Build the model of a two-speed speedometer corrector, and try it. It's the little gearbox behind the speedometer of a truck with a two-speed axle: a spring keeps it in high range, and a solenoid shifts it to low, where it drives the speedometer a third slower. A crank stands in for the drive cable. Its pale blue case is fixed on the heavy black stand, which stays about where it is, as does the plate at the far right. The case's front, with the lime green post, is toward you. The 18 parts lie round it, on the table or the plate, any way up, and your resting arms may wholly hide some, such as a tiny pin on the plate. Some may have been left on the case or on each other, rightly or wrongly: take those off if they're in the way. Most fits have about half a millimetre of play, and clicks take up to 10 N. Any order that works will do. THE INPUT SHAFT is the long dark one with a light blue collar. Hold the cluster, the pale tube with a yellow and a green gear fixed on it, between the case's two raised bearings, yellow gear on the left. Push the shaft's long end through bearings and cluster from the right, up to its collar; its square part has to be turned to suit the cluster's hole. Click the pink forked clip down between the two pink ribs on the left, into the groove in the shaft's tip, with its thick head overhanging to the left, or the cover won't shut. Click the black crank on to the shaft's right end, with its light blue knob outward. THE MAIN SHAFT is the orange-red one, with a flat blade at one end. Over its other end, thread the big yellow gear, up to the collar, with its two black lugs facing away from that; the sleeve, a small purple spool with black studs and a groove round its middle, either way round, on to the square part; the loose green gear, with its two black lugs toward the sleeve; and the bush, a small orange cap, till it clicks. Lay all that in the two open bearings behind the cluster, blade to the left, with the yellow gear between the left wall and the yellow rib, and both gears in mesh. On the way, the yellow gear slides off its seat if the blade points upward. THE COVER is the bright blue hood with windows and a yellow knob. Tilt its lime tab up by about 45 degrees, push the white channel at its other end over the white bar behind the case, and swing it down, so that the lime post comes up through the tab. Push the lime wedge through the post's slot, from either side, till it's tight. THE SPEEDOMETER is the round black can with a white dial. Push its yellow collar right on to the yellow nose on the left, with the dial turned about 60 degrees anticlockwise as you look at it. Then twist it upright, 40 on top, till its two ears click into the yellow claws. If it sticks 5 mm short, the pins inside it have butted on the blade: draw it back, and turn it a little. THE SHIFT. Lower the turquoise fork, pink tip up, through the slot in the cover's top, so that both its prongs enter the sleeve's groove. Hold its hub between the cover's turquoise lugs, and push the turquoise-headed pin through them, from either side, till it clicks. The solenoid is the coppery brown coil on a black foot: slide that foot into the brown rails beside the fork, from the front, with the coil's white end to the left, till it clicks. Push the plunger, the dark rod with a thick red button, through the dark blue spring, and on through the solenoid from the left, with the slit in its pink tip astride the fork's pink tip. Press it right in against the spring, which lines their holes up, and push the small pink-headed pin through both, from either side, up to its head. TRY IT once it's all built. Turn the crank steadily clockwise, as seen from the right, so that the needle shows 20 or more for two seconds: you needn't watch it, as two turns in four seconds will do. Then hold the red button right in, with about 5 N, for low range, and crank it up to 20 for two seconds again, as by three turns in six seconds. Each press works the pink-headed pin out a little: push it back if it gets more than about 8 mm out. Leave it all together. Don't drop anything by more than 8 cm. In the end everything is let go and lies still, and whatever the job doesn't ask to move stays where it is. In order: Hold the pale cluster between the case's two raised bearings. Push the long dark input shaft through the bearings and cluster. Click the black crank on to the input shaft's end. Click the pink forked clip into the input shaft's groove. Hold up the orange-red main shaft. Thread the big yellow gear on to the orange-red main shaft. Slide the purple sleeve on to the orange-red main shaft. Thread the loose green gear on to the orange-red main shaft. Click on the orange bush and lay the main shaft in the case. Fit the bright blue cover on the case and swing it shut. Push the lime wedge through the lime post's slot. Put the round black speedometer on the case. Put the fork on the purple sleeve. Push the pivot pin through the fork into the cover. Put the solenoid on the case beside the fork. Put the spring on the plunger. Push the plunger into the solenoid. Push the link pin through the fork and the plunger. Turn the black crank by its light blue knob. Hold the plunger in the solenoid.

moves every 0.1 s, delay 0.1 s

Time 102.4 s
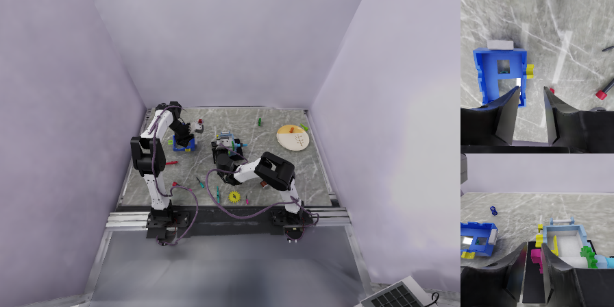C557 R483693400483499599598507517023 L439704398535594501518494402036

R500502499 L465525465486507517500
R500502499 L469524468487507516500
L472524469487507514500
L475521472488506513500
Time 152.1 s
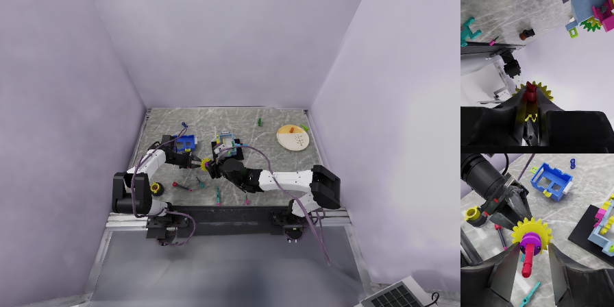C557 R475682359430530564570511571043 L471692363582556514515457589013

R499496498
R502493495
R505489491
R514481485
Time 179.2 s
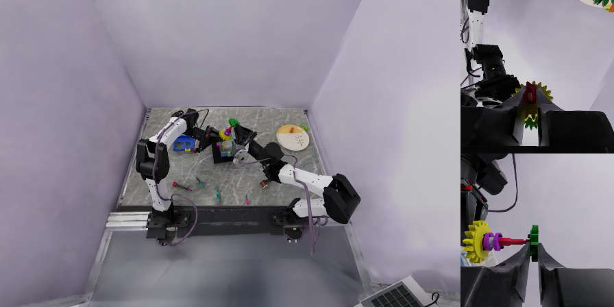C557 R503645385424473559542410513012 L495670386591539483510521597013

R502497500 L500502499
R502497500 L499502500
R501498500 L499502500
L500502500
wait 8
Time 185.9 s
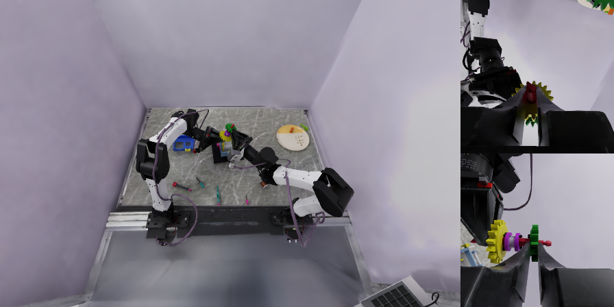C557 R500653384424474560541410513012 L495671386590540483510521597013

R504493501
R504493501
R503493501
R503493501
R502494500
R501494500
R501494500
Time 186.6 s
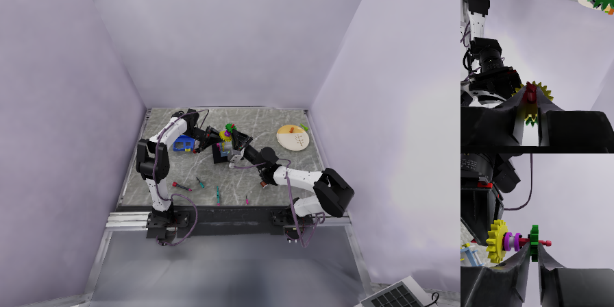C557 R500653384424474560541410513012 L495671386590540482510521597013

R501494500
R501494500
R500494500
R500494500
R500495500
R500495499
R500496499
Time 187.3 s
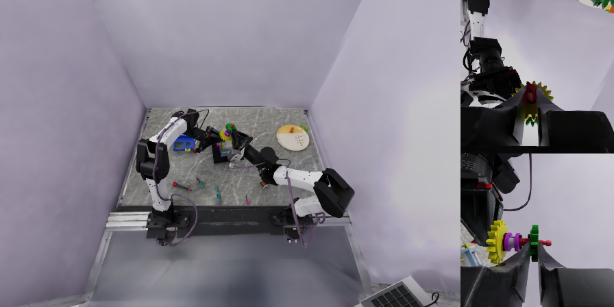C557 R500653384424474560541410513012 L495671386590539483510520597013

R500496499
R501496500501500501514
R501497500501500501509
R501497500501500501509
R500497499
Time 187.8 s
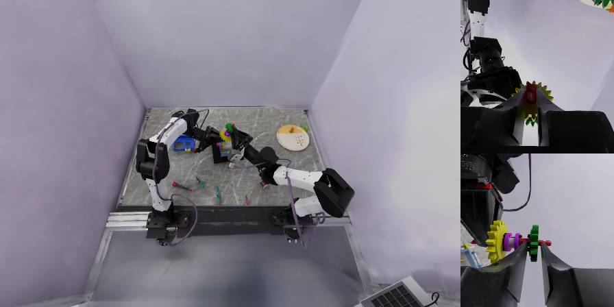C557 R500653384424474560542410513021 L495671386590539482510520597013

R500497499
R500497500
R504498495
R507500490
R514503478
R520510470
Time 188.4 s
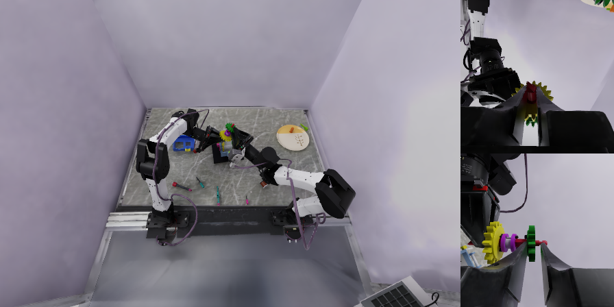C557 R501651382424472559543411513021 L495670386591538482511520597013

R525513467498501499500 L498508496507503504490
R525516470496503498500 L498513491514506506490
R527529488487507495500 L497521485521509508490
R530542502479510492500 L496527481524511510490
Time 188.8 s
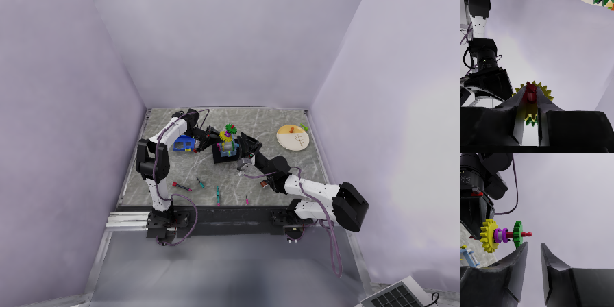C557 R510646371426465558549413510021 L495672385589541483513513598013

R534550517472513491500 L495528479523512510490
R537557523468514491500 L497526480523512509490
R539560529467514491523 L498522484522512508490
R538558530467513493523 L498520487520512508490
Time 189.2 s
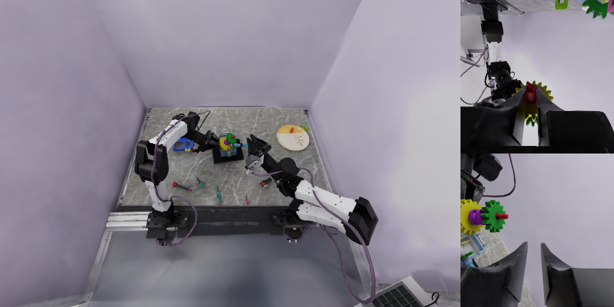C557 R521651375433479571549416521026 L494678379584551482522498597013

R528546524474510495518 L499514491517510506490
R526541522476508497500 L499511494512507505490
R525538521477507499500 L499507496508504504490
R524534520479506499500 L499506497506503503490
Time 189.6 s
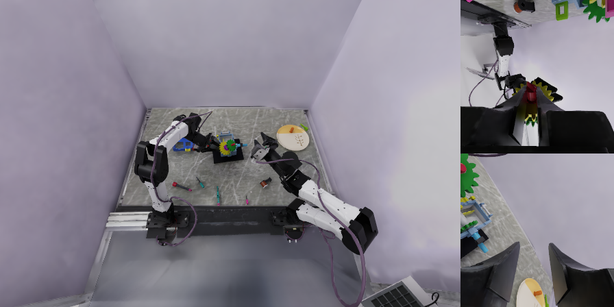C557 R532659383443496582552420532044 L494681377581556482529488595013

R527532522479507500500 L499504497505502502490
R524535523479506501500 L500504497504502502490
R524535523479506501500 L500504498503501502490
R525536524479507502500 L500503499
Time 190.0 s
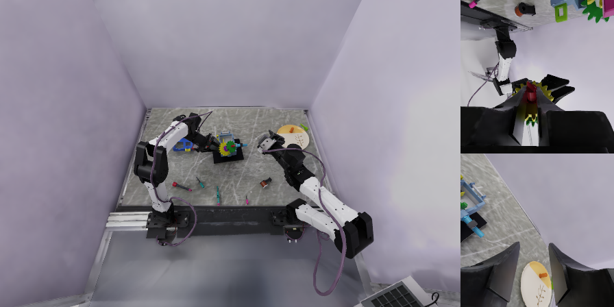C557 R542664391453507588558427536044 L494681377580558483530486594013

R525534524479507503500 L500503500
R524532524481507504500
R526532526481507505500
R527533526481508505500
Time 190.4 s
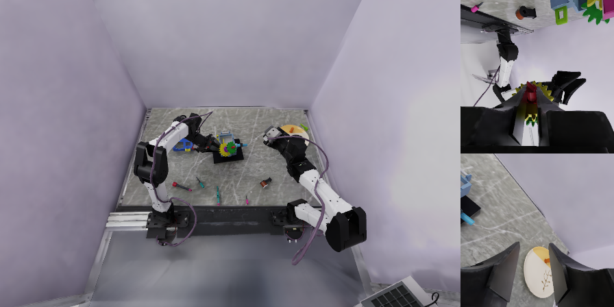C557 R551669399462518591564435540044 L494682377579559483531485594013

R526531525482507505500
R526531525482508506500
R527531525482509507500
R525531524483509507500
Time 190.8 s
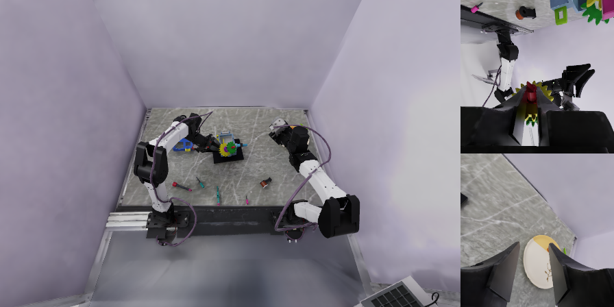C557 R561674408471528591572444541044 L494682377579559484531485594013

R527532525483510507500
R527533525483510508500
R526531523484510508500
R527532523484511508500
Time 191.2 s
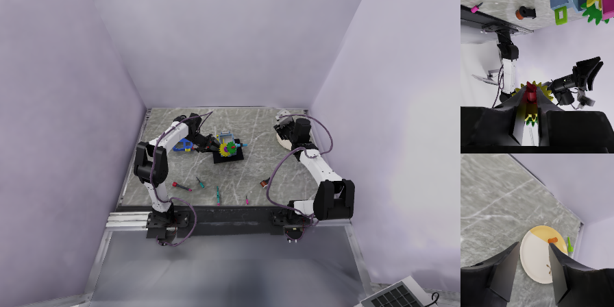C557 R570679418480537590580453537044 L494682377579559484531485594013

R527533523483511509500
R525532521484511508500
R528534521483513509500
R529537520483514509500
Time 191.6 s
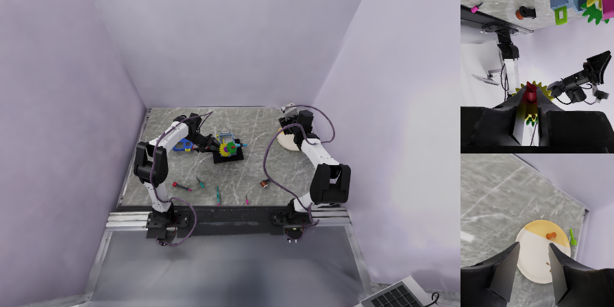C557 R577683426486545588587463532044 L494682377579559483531485594013

R525534517484513508500
R528536518484515509500
R529538517482516510500
R524534513485514508500
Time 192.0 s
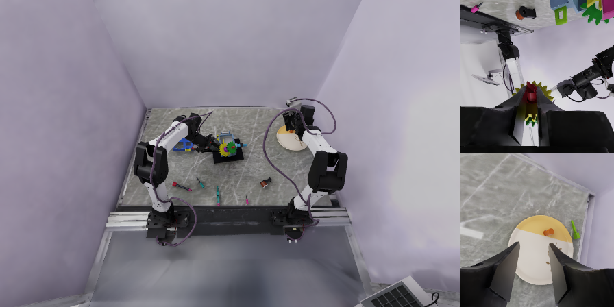C557 R586688436494554584594475522044 L494682377579559483531485594013

R526538514483516509500
R527542512482517510500
R529543517481520512500
R530545515481521512500
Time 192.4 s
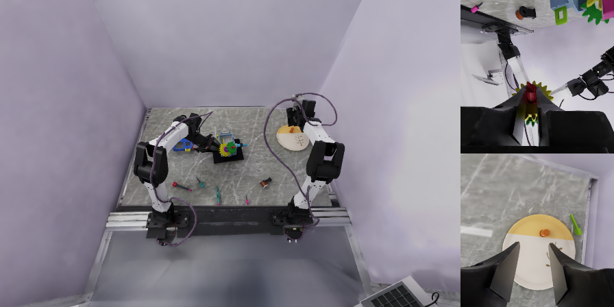C557 R592692444501561580598483512044 L494682377579559483531485594013

R522542504483517510500
R517540499484516510500
R513537497485514509500
R514534500486514508500
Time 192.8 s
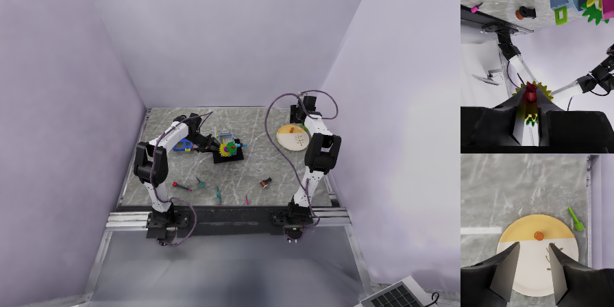C557 R597698448507568573600493498044 L494682377579559483531485594013

R513532497487512507500
R510534493488509505500
R507533491489507504500
R506532492490505503500
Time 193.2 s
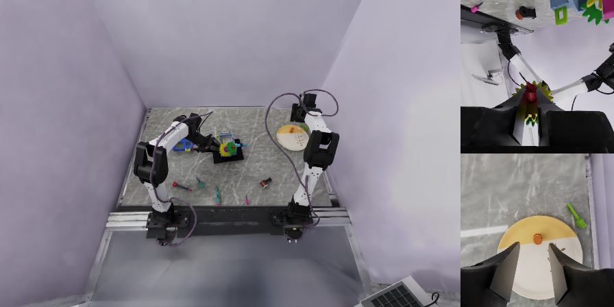C557 R600702450509573568599498488044 L494682377579559484531485594013

R506531494491504502500
R506530494491504502500
R507530494492504502500
R506527494492503501500
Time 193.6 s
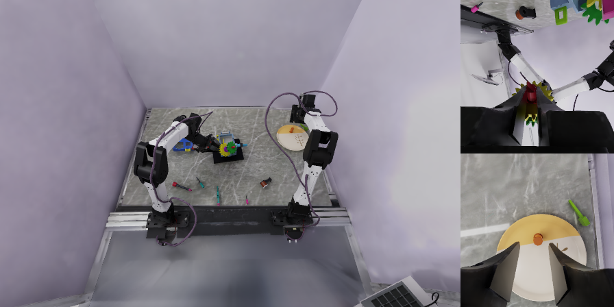C557 R600705451510574566599500486044 L494682377579559484531485594013

R506524493493503501500
R505522493493502500500
R505520493494502500500
R504520493494501500500
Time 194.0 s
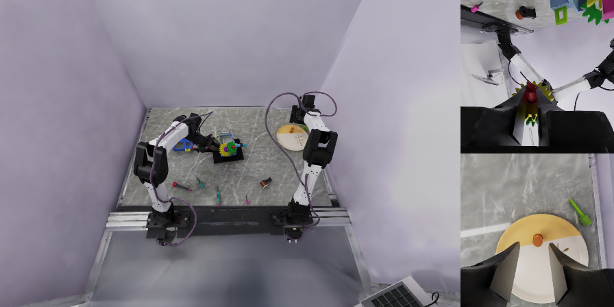C557 R600706451510575566599500485044 L494682377579559483531485594013

R504520493494501500500
R504519493494501500500
R503515493495501500500
R502508495497500500500
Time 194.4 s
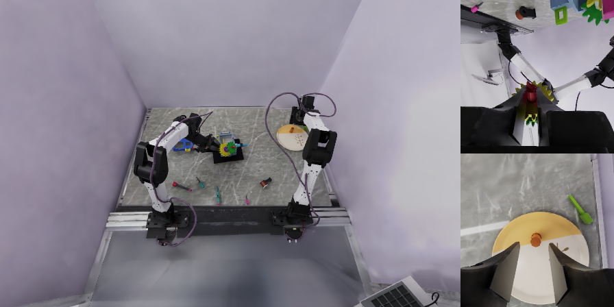C557 R601711450511577562599499484044 L494682377579559483531485594013

R500502497
hold
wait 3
R498498498499493500500
R498496497498486500500
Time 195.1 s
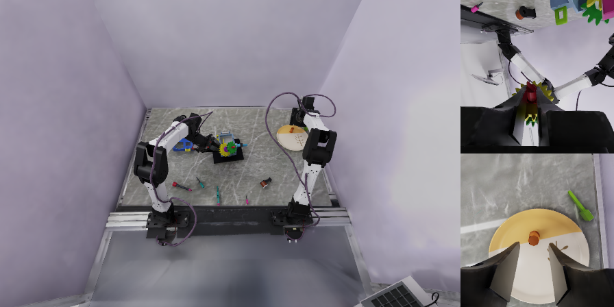C557 R602711449511578561599499483044 L494682377579559483531485594013

R498494495498479499500
R498490495499475500500
R496487498501473500500
R494485500503472500500
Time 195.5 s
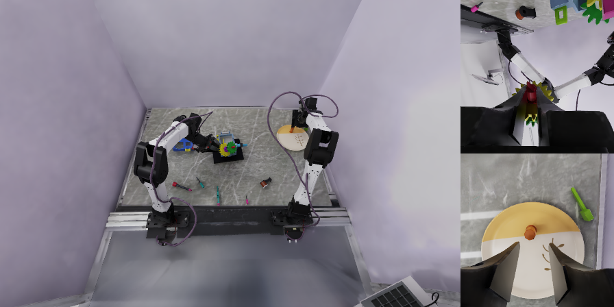C557 R603712446501581559600498500044 L494682377579559483531485594013

R492490502504477500500
R491495504503483500500
R491499505503488501500
R492502505503491501500
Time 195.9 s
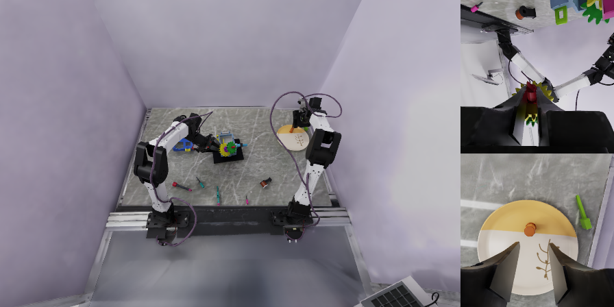C557 R603711446492580560599498516044 L494682377579559483531485594013

R493504505502493501500
R495504505502495501500
R496504505502496501500
R496504504501496502500
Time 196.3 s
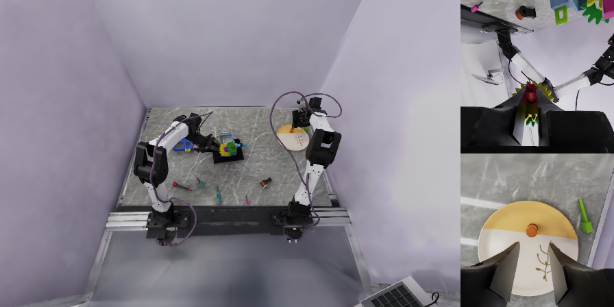C557 R602711446491579560598497519044 L494682377579559483531485594013

R496505504501497502500
R496505504501497502500
R496504504501497502500
R497503504501497501500
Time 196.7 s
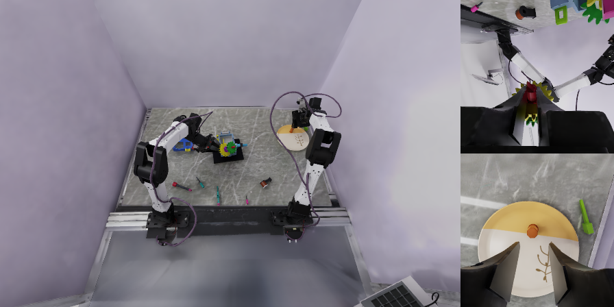C557 R601712446489579560598498520044 L494682377579559483531485594013

R498501503
R499498503
R500496503
R500496502
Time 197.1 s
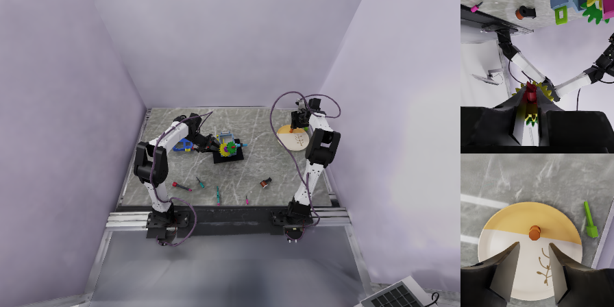C557 R601713446487579560597499522044 L494682377579559483531485594013

R500497502
R501497501
R501497501
R500497501
R500497501
R501497501
R500497501
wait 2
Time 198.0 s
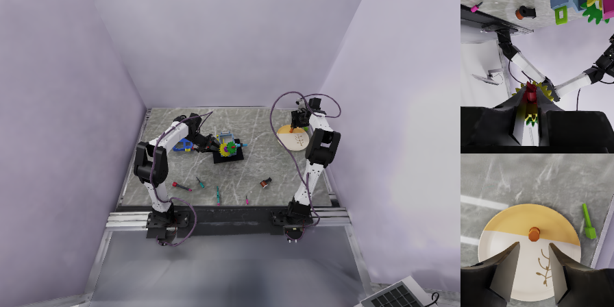C557 R601712447487578561597499522044 L494682377579559483531485594013

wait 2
R498508502
R497514505500501500500
R496518507
R497522506
R498524503
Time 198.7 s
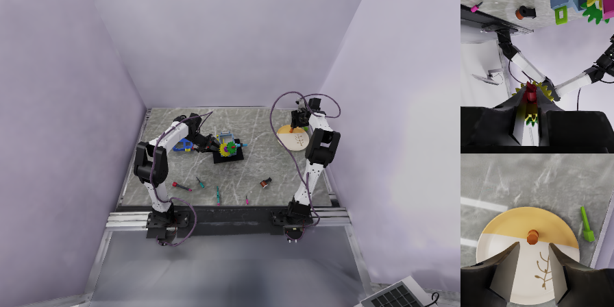C557 R601713449487577562597498522044 L494682377579559483531485594013

R497522501
R497521500
R496521498498502501500
R495524497497502501500
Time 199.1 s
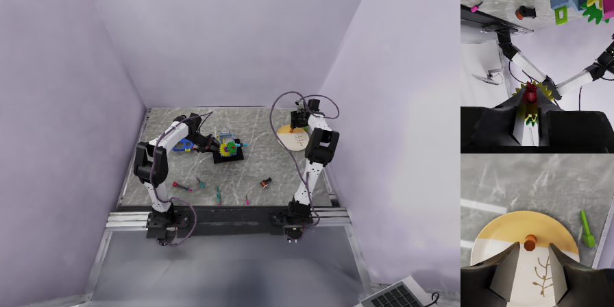C557 R602715451488576563597497522044 L494682377579559483531485594013

R495525497496502501500
R495523497496502501500
R495520496497501501500
R495516496497501501500
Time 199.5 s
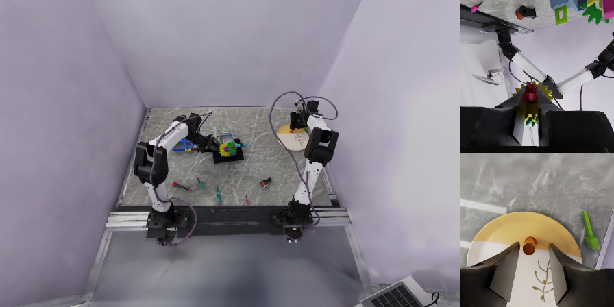C557 R601718451488577563598497522044 L494682377579559483531485594013

R496514496497501501500
R496513496497501501500
R495513495497501501500
R496513496497501501500
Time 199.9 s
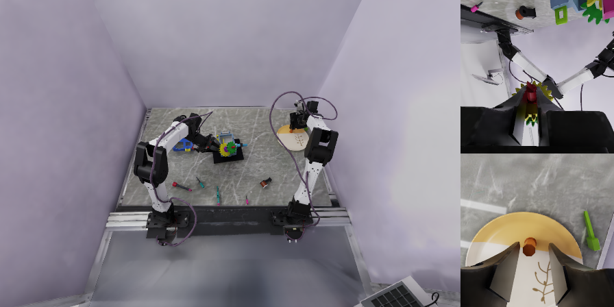C557 R601719451488577563598498522044 L494682377579559483531485594013

R496511496
R498506498
R500502499
hold
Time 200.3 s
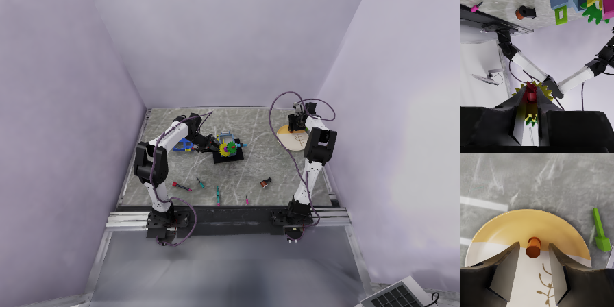C557 R600722450488579561598499521044 L494682377579559483531485594013

R501498500
R501498500
hold
R501498500
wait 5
R500499500501500500460
R500499500501500500460
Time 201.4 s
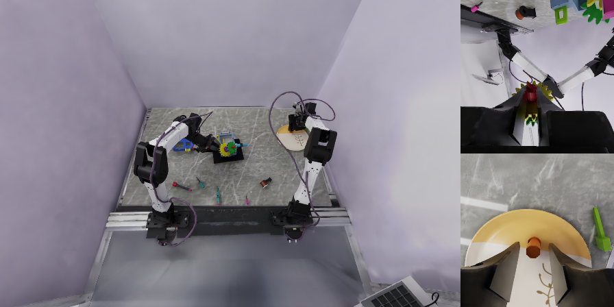C557 R600722450488579561598499521034 L494682377579559483531485594013

R500499500500500500467
R500498500500500500483
R500498499500500500483
R500498499500500500483
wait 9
R500485499
R499472499
R492461492502498500490
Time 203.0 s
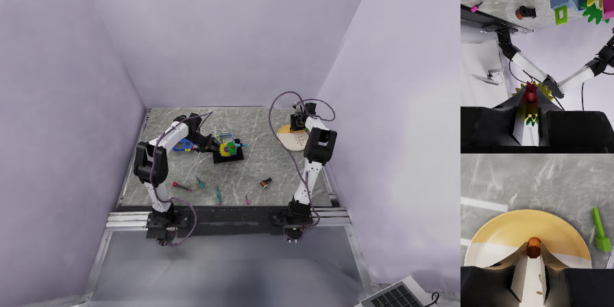C557 R600722449488579560598499521018 L494682377579559483531485594013

R486450489506495500490
R481444487510493499490
R474447483511491500490
R469456482510490501490
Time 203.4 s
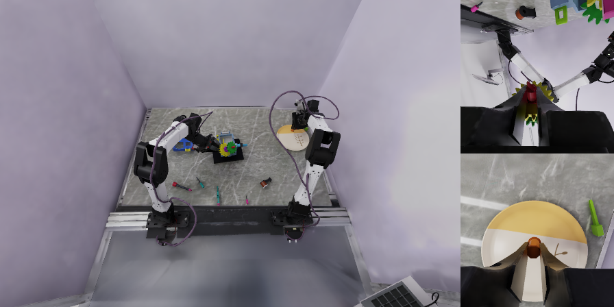C557 R597709443487577563597498523018 L494682377579559483531485594013

R467463481510489501490
R476474490508491501490
R477472491509492501490
R476469490510492501490
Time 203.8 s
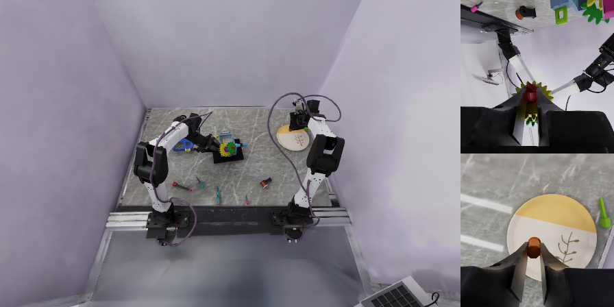C557 R590701436481574565596499529018 L494682377579559483531485594013

R471468483510491501490
R475471489509492501490
R475467491510492501490
R474469489510492502490
